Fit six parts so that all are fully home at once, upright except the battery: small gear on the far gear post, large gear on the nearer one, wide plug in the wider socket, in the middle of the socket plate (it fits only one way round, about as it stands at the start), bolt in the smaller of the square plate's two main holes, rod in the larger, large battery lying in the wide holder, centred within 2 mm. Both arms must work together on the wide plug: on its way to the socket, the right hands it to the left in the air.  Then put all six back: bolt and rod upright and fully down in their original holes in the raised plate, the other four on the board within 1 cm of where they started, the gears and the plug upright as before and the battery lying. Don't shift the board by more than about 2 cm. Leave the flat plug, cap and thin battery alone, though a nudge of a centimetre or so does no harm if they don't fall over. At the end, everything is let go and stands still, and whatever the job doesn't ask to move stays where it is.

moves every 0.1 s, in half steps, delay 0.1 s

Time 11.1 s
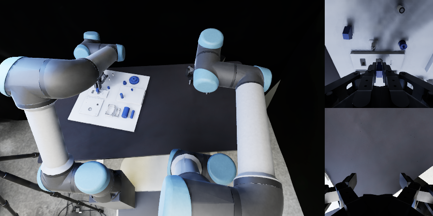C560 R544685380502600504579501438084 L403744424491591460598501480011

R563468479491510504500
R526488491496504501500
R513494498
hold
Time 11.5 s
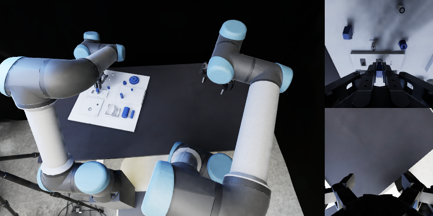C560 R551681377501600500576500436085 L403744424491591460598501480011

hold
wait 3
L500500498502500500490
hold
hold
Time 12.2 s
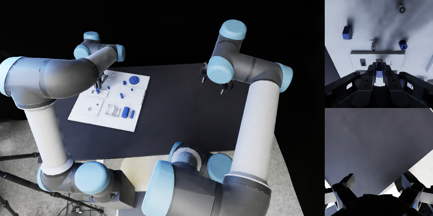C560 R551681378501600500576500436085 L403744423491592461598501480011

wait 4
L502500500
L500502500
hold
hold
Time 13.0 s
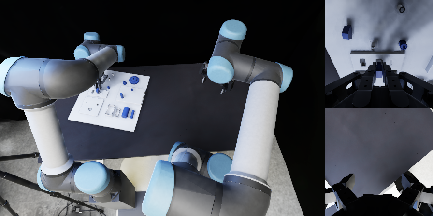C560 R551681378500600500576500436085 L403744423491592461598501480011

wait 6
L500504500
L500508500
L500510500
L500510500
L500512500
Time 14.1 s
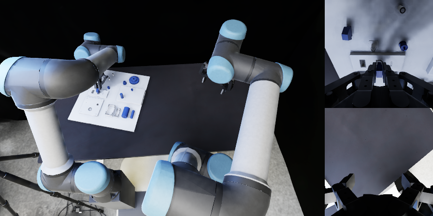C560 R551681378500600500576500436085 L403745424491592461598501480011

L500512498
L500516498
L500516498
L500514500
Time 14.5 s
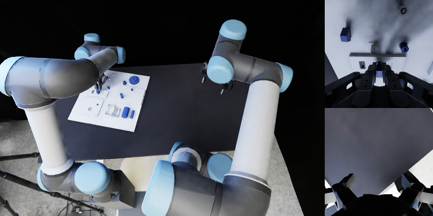C560 R551681378500600500576500436085 L403747424491592461598501480011

L500508498
L500506498
L500504500
hold
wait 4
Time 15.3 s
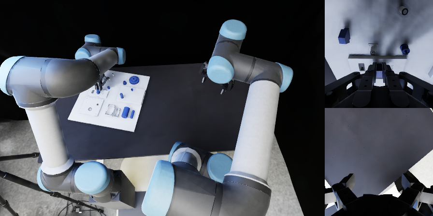C560 R551681378500600500576500436085 L403748423491592461598501480011

hold
L500500500500500500515
L500500500500500500515
L500498500500500500515
L500496500500500500507
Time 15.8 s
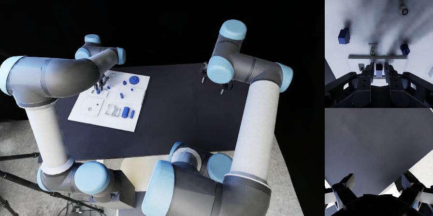C560 R551681378500600500576500436085 L403748423491592461598501480025

L500480500
L500464500
L517460507504500499500
L536468515509500498500
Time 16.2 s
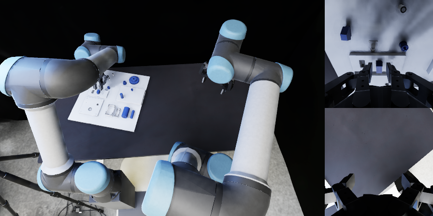C560 R551681378500600500576500436085 L404744423491592461598501480026

L577482532519500495524
L608490544525500494524
L634496555532500494522
L640496556532500494509
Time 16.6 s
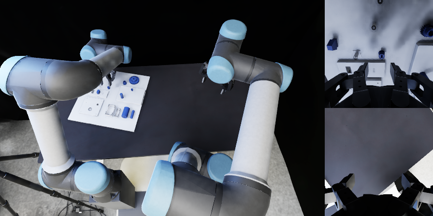C560 R551681378500600500576500436085 L420742431494596474598501480050

L644498557534500492500
L644500555534500492500
L624502547530500493500
L605504539525500494500
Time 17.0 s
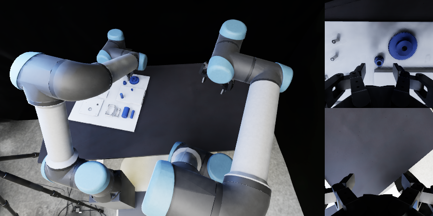C560 R551681378500600500576500436085 L446743441498600494598501480050

L561506521515500497500
L533506510507500497500
L506502499
hold
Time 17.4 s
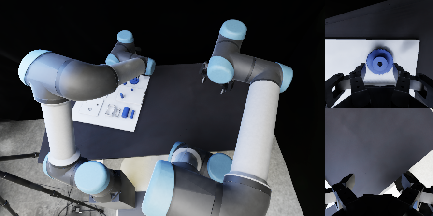C560 R551681378500600500576500436085 L454743444500600500598500480050

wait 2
L500510500
L500518500
L500526500
L500528498
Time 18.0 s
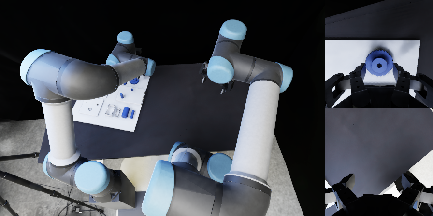C560 R551681378500600500576500436085 L454746444500600500598500480050

L500522500500500500494
L500516500500500500494
L500508500500500500488
L500506498500500500493
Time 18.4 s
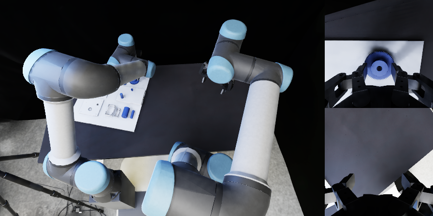C560 R551681378500600500576500436085 L454749444500600501598500480043

L500502498500500500493
hold
hold
hold
L500500500500500500463
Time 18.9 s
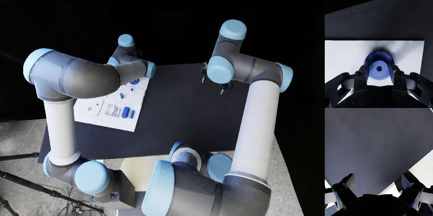C560 R551681378500600500576500436085 L454749444500600500598500480037

L500498500500500500463
L500496500500500500464
L500496500500500500469
L500488500500500500469
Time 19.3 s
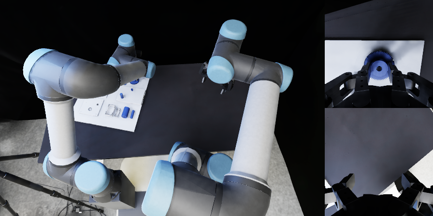C560 R551681378500600500576500436085 L454749444500600500598500480031

L500482500500500500469
L484462501
L467446504
L420450506
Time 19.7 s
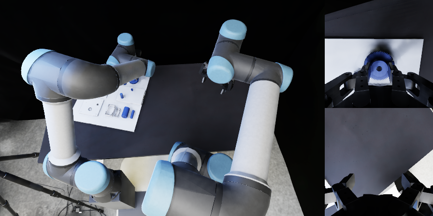C560 R551681378500600500576500436085 L451744444500600500598500480031

L387466508
L354488508
L350498507
L371504507
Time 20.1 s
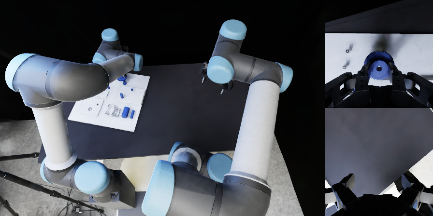C560 R551681378500600500576500436085 L429741445500600500598500480031

L397508506
L446508504
L475506504
L497502504
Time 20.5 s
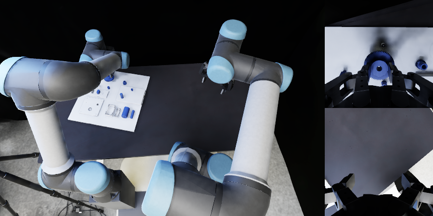C560 R551681378500600500576500436085 L416743445500600500598500480031

hold
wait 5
L498500500502500498490
hold
hold
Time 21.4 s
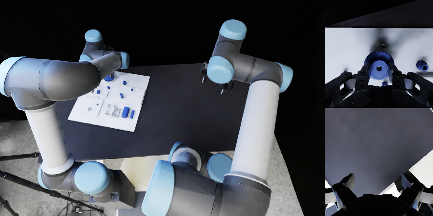C560 R551681378500600500576500436085 L415743445501600501598499480031

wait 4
L500500500
L500504500
hold
hold
hold
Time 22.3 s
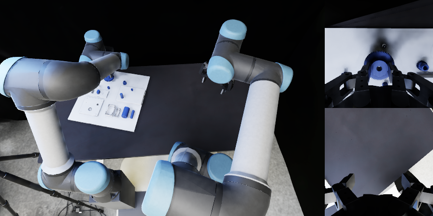C560 R551681378500600500576500436085 L415743445501600502598500480031

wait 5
L500504500
L500506500
L500508500
L500508498
L500508500
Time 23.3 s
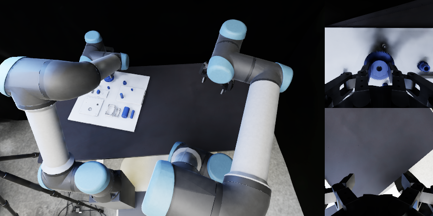C560 R551681378500600500576500436085 L415745445501600501598499480031

L500508500
L500508500
L500508500
L500508500
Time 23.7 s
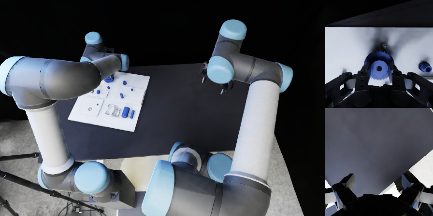C560 R551681378500600500576500436085 L415746445501600501598499480031

L500510500
L500508500
L500510500
L500508500
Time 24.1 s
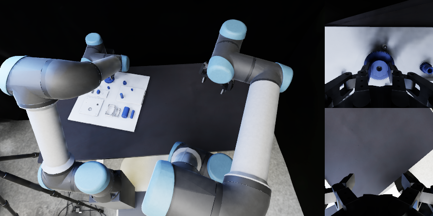C560 R551681378500600500576500436085 L415747445501600501598499480031

L500510500
L500506500
hold
hold
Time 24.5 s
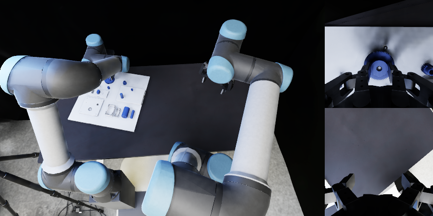C560 R551681378500600500576500436085 L415749445501600501598499480031

hold
L500500500500500500514
L500500500500500500514
L500498500500500500514
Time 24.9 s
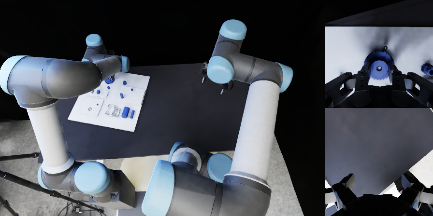C560 R551681378500600500576500436085 L415749445501600501598499480036

L500496500500500500508
L500484500
L500470500
L519466497
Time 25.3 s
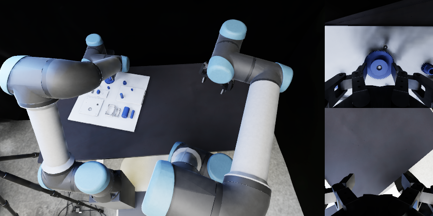C560 R551681378500600500576500436085 L415747445501600501598499480044

L536470492
L579480482500500500490
L607486473500500502490
L615492470500500502491
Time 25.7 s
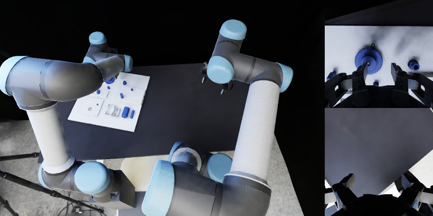C560 R551681378500600500576500436085 L427744442501600500598499480035

L598494473
L558494484
L532492494
L506492501
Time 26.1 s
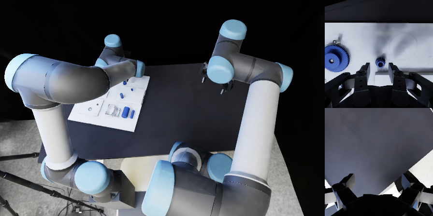C560 R551681378500600500576500436085 L439744438500600500598500480034

L504492501
L502492502
L502492502
L502492502
L502494502
L502494500
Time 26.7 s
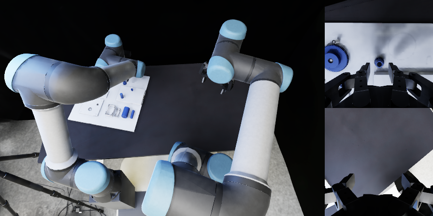C560 R551681378500600500576500436085 L440744438500600500598500480034

hold
hold
hold
hold
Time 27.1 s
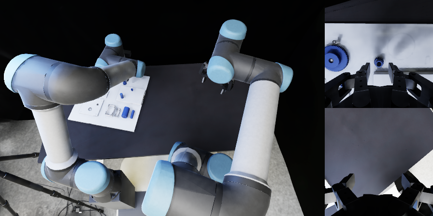C560 R551681378500600500576500436085 L440744438500600501598500480034

L500510500
L500520500
L500528500
L498530500
L498524500498500500494
L498518498498500500494
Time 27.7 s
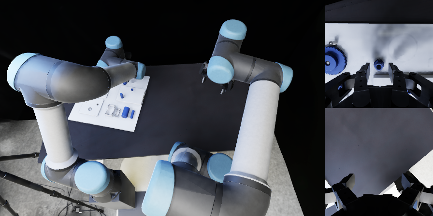C560 R551681378500600500576500436085 L440747438500600501598500480034

L498512498498500500488
L498510498500500500493
L498508500500500500494
L500506498
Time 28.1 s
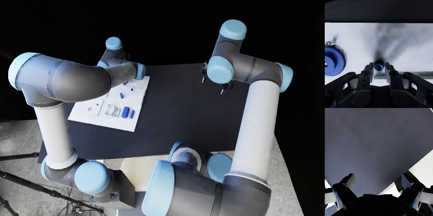C560 R551681378500600500576500436085 L440748438500600501598500480022

L500504500
L500504498
L498504500
hold
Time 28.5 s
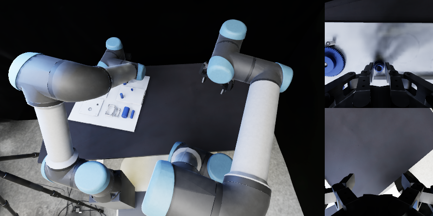C560 R551681378500600500576500436085 L440749438500600501598500480022

hold
hold
L500498500500500500478
L502496500500500500478
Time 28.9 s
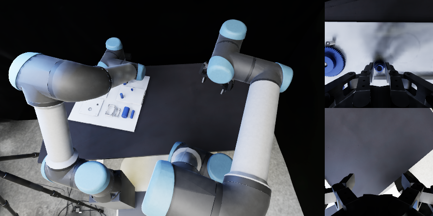C560 R551681378500600500576500436085 L440749438500600501598500480021

L502494500500500500479
L502492502500500500486
L500482502500500500486
L500472502500500500486
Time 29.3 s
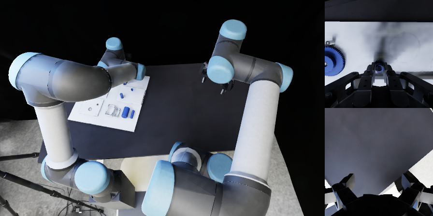C560 R551681378500600500576500436085 L440748438500600500598500480014

L480456519
L459446535
L421460565502496500490
L400482581
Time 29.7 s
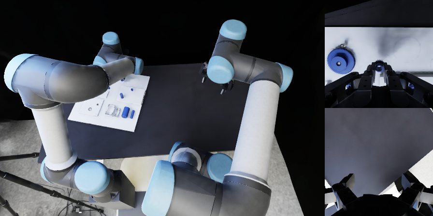C560 R551681378500600500576500436085 L433741443500600500598500481014

L409504573502494500490
L434510551
L470510521
L486506512
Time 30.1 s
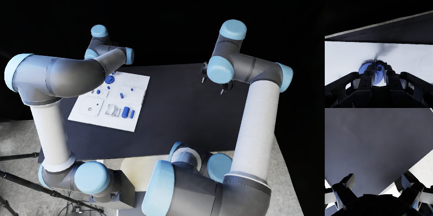C560 R551681378500600500576500436085 L420742454500600501599500483014

hold
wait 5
L500504500
L500506500
L500508500
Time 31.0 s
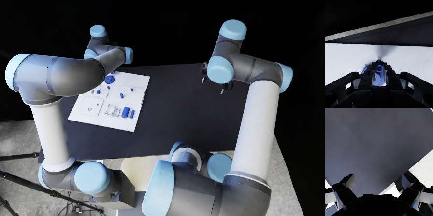C560 R551681378500600500576500436085 L420743454500600501599500483014

L500508498
L500510498
L500512498
L500512498
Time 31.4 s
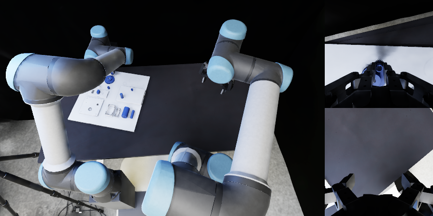C560 R551681378500600500576500436085 L420744454500600501599500483014

L499512496
L499510496
L501512496
L500512498
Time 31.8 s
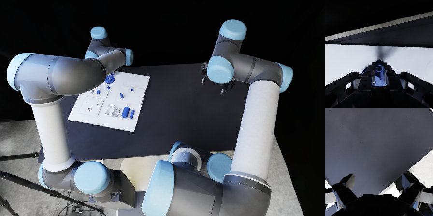C560 R551681378500600500576500436085 L420746454500600501599500483014

L501512496
L501510496
L501510496
L500512498
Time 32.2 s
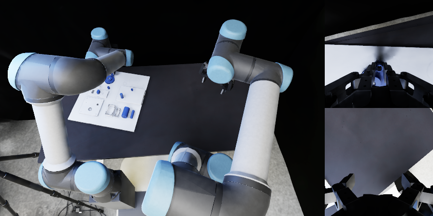C560 R551681378500600500576500436085 L420747454500600501599500483014

L500512498
L500508498
L501504496
L501504496
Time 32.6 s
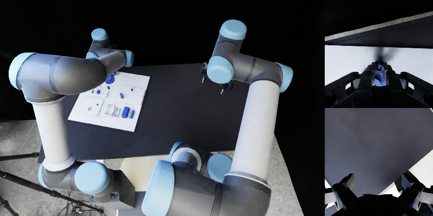C560 R551681378500600500576500436085 L420748454500600501599500483014

L500504498
hold
hold
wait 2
L500500498500500500515
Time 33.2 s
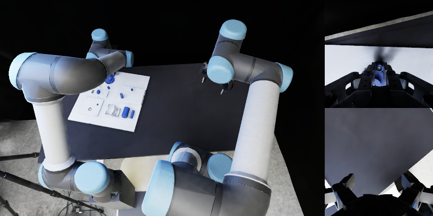C560 R551681378500600500576500436085 L420749454500600501599500483014

L500498498500500500515
L500496500500500500515
L500492502500500500506
L502476500
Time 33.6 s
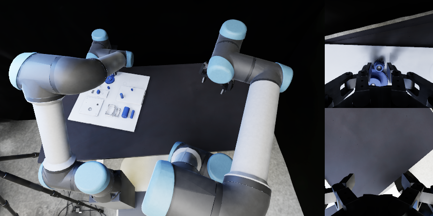C560 R551681378500600500576500436085 L420749454500600501599500483029

L505460497
L526456478
L546462460
L578478427502502500500
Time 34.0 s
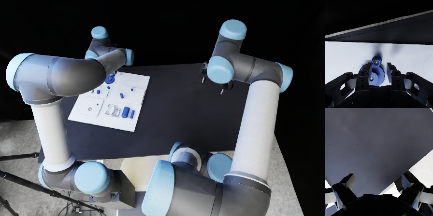C560 R551681378500600500576500436085 L424743450500600500599500483028

L594486409500504500500
L609494396
L610494398500504498500
L595496412
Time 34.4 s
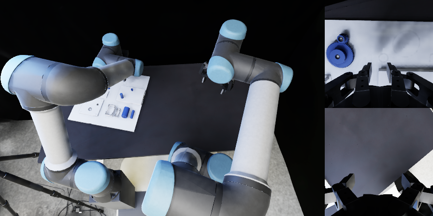C560 R551681378500600500576500436085 L442742433499600500598500481028

L581496425
L547496456
L527496476
L505494495
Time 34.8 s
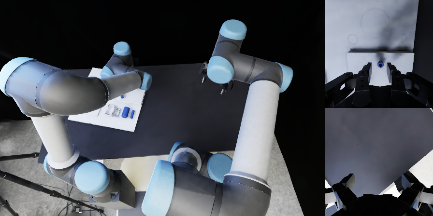C560 R551681378500600500576500436085 L452742423500600500598500480028

L502496498
L500496500
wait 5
L500508500
L500518502
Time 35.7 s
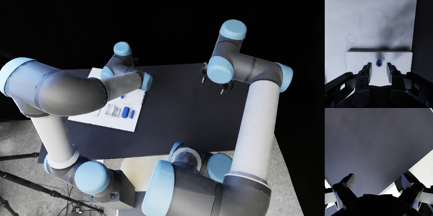C560 R551681378500600500576500436085 L452742423500600500598500480028

L500528502
L500530502
L500524500
L500518498
